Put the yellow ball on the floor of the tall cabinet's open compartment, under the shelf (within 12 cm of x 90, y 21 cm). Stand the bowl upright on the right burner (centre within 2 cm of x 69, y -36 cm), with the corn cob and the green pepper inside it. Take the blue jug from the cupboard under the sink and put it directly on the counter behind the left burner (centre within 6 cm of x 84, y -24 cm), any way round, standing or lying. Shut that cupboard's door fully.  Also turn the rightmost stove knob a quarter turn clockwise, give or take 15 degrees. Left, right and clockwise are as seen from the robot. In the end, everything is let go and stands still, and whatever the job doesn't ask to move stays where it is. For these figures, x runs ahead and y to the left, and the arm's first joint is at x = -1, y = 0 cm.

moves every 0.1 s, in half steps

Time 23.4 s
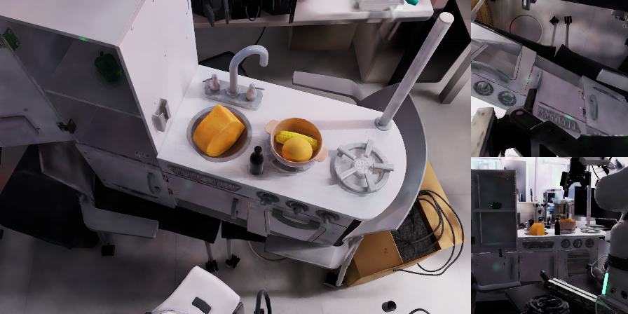C563 R483671266503596527402508483089e484605128

R516504529499504502500
R533510558497506500500
R556516604496512502500
R578522639494516501500
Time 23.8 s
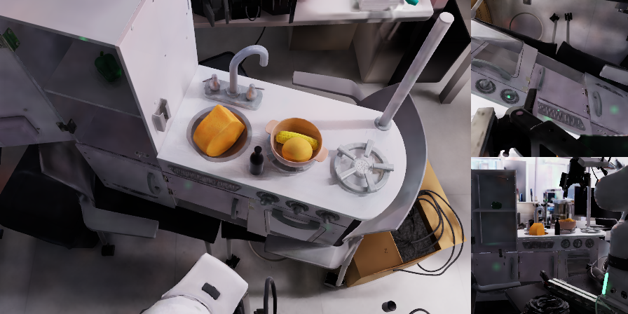C563 R486672272502596527401506486089e484600135

R594528665492518501489
R600532677490518500489
R601534682488518499491
R603532683490516497500
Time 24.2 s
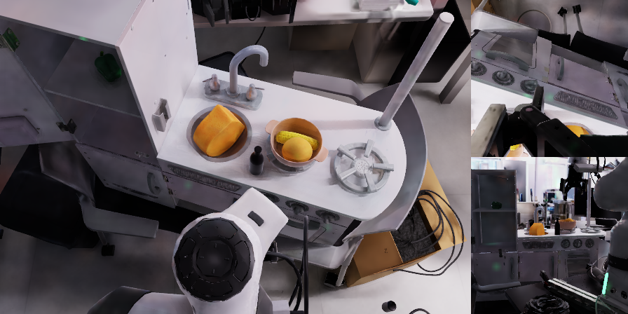C563 R498676294503597523400504496078e484588161

R601530682491516499500
R601530682491516499500
R600528681493516500493
R597528681493518503493
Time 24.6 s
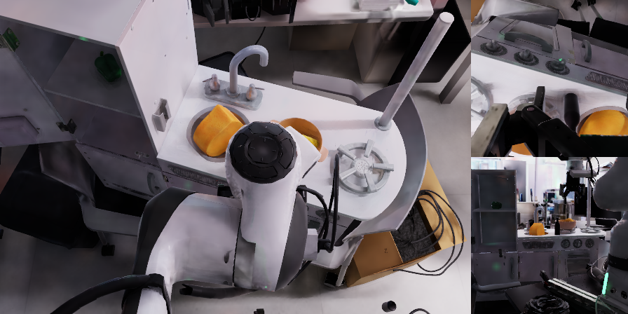C563 R512680317505598519400505504073e487585191

R593526681495518504495
R590526677492518504500
R582524664491516506500
R578522653491516506500
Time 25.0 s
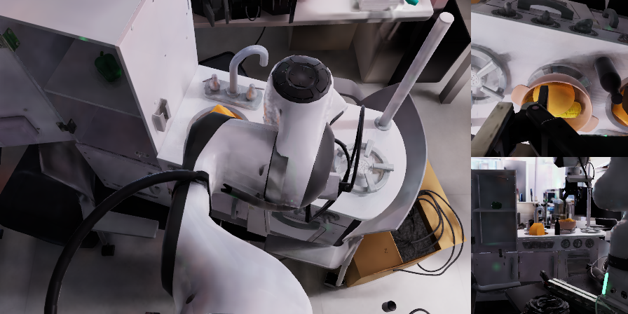C563 R525685340506598516401504513070e490592216

R561516624494512505500
R548510598495510504500
R528502561495506504500
R515492535498504503500
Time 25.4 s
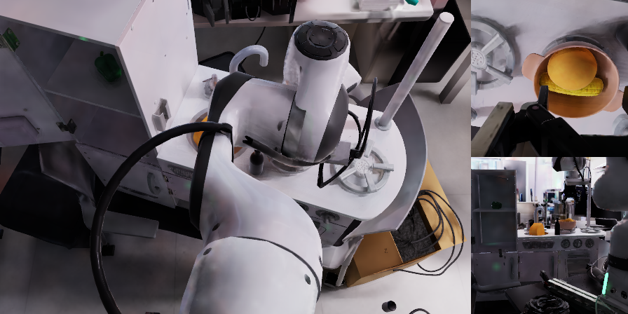C563 R532688354506599514401504516070e493601231

R504488518
R501486506
R500488500
R500490497
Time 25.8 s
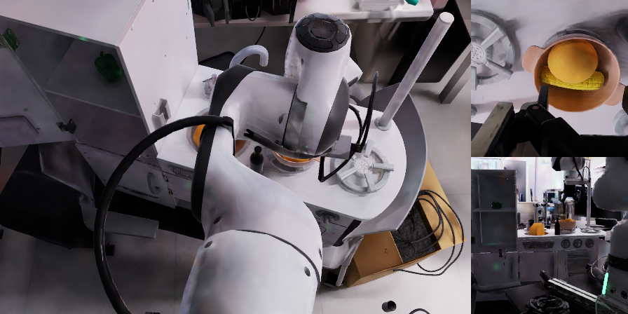C563 R532687355506599514401504517070e493602232

R501494498
hold
hold
hold
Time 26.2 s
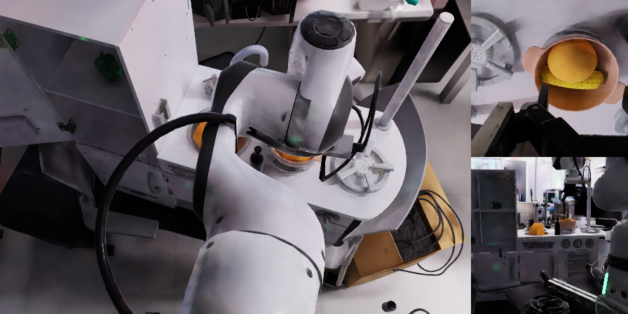C563 R532686355505599513402502518070e494602232

hold
hold
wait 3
R501528508491498499500
R501558516482498497500
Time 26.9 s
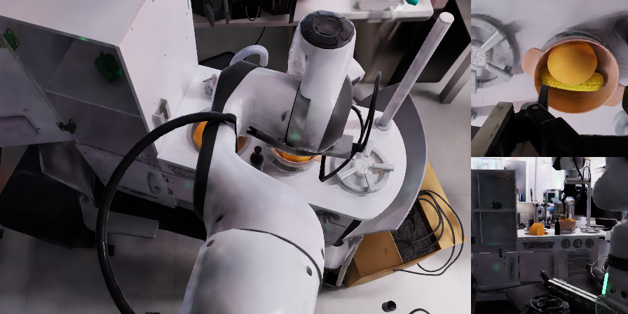C563 R532688355504599511402502517070e494604234

R504588525476496495500
R507606532475496494500
R511604530480496493500
R511594525487496494500
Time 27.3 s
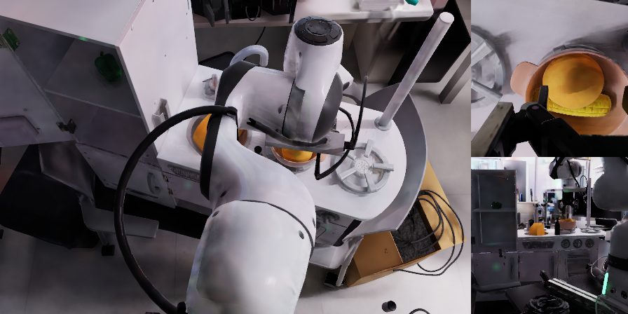C563 R532703357504600500401503516070e495612243

R513574516493496493500
R513556509497498493500
R514536508500498493500
R514526508502498494500
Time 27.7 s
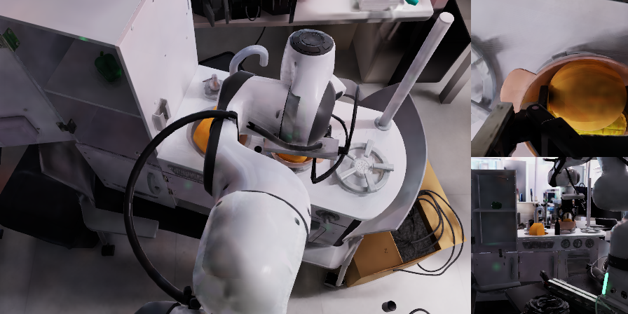C563 R532713357504600497401504516070e495618247

R516516509503498492500
R516512509505498493500
R515508510505498493500
R514504508505498493500
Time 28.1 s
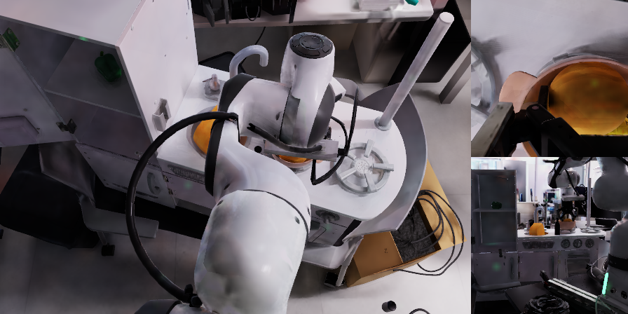C563 R532714358504600496401504516070e496619248

R513502509505498493500
R513502509505498493500
R513498509505498493460
R511496508505498493460
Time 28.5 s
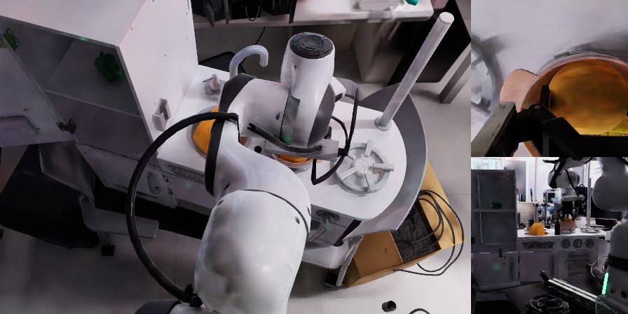C563 R532714358504600497401504516063e496619248

R511496505502498494460
R509498504502498494460
R509500501502498494460
R508500503502498494460
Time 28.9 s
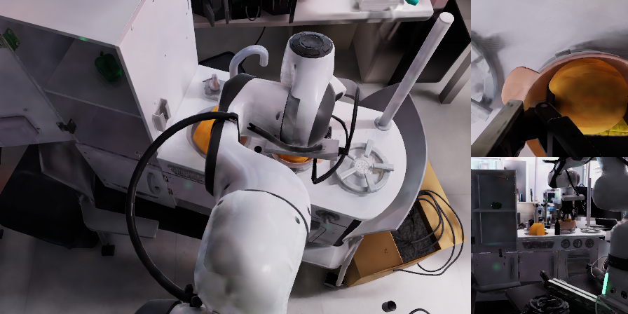C563 R533714358505600497401505515059e496619248

R508500503
R506500502
hold
hold
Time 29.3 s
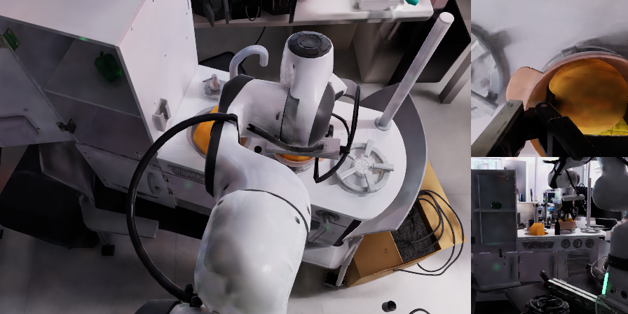C563 R534713359507600498401507515059e496619248

R497502498
R495502497
R495502497
R495500497
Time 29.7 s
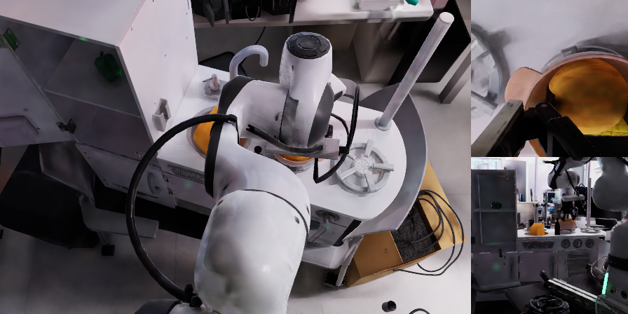C563 R534714359507600498401507515059e496618247

R498500496
R498498496
R498498496
R500464497
R501428496502502501490
R502378484510504503490
R501340471515506503490
R473332449521508505490
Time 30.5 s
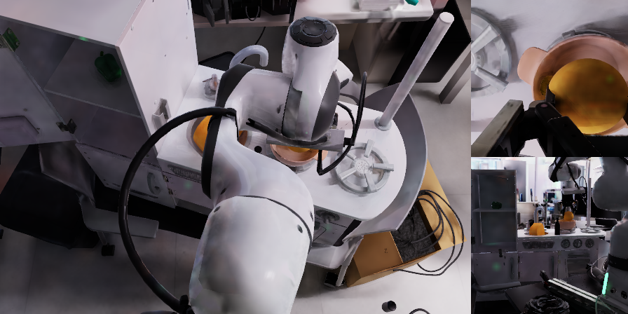C563 R534699360508600505402507517059e495612242

R446340430525510506490
R397392424527508504490
R353444423528506502490
R329488423527504500490
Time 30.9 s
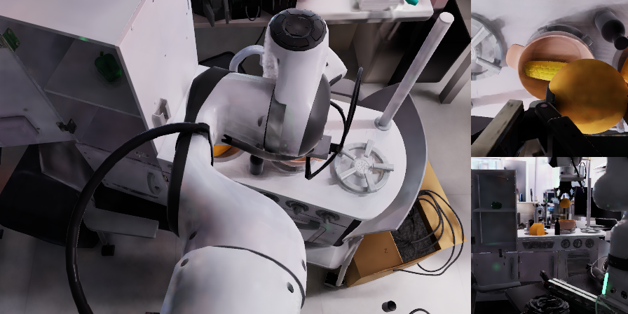C563 R521681354508598520402503521059e490597226

R323510424527504497490
R328514425527504497490
R338510427528504498490
R346508437530504496490
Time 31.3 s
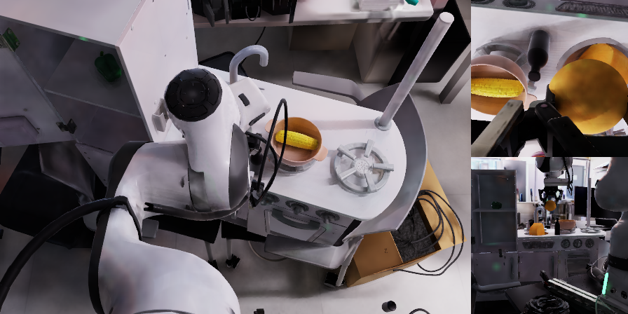C563 R495684348510594531403503523059e484590213

R349510447530504496490
R352522464530506496490
R355530480531506498490
R360544504532506496490
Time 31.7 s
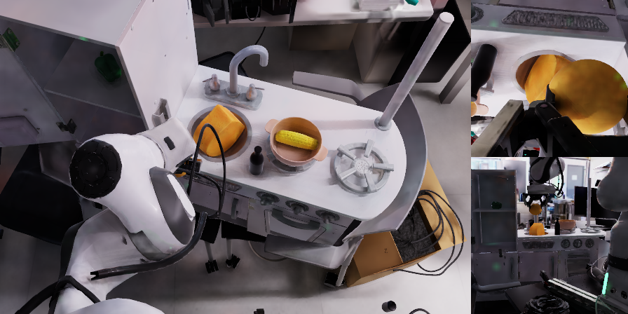C563 R469688341513588546403502523059e480587205

R367554521532508496490
R374568546531508495490
R378580568530508496490
R385586593531508495490
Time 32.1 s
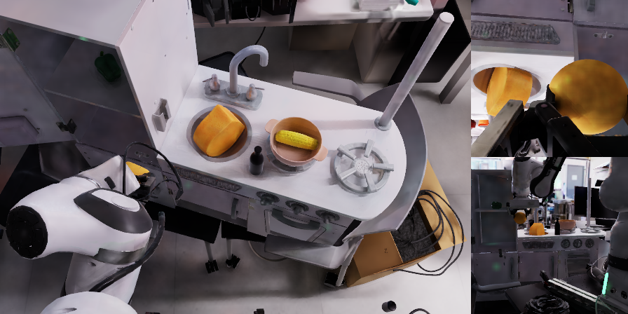C563 R446698339515579559403501524059e475589210

R390588611532510493490
R402592632533510492490
R412592648534512487490
R437590671534512487490
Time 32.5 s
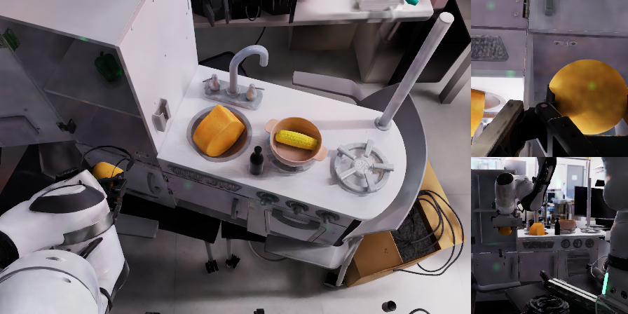C563 R426715349517570569403499525059e462601227

R459586686531510488490
R492576695527508490490
R516566695523508489490
R530552686520506489490
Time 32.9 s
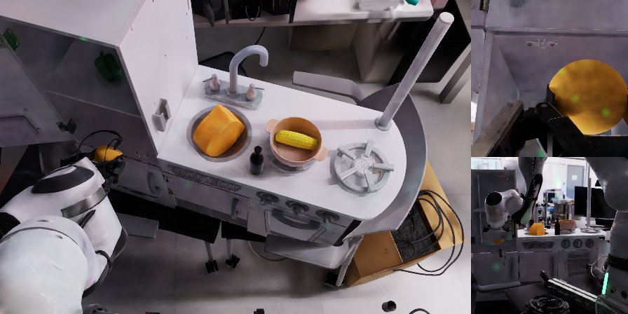C563 R422729368520564574404499527059e454618241

R534544674517506493490
R532538655515504493490
R529536638513502492490
R523534617507500493490
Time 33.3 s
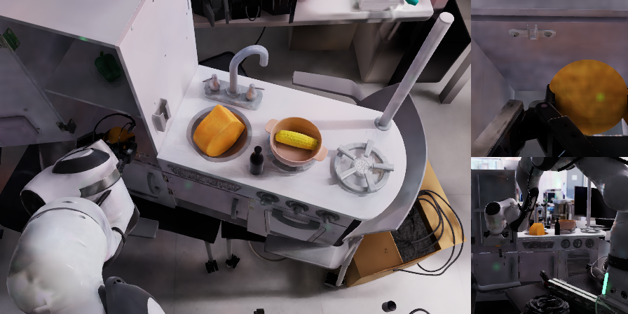C563 R426735384522560577404499529059e453632251

R520534600506500495490
R517528580505500496490
R516520568
R513510554
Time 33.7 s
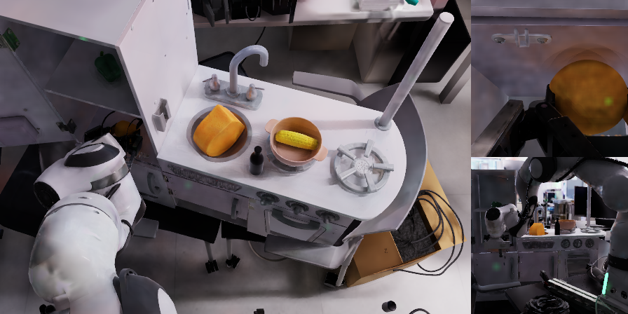C563 R427741392522559578404499528059e454641255

R510500544
R511494537
R511494533
R514494529
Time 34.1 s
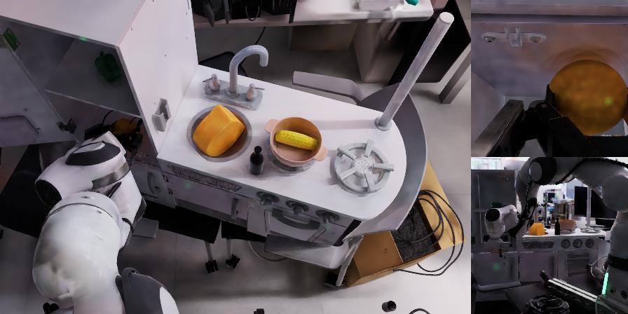C563 R427741393522558578404498528059e454643256

R515496528
R514496525
R509496519
R504496512
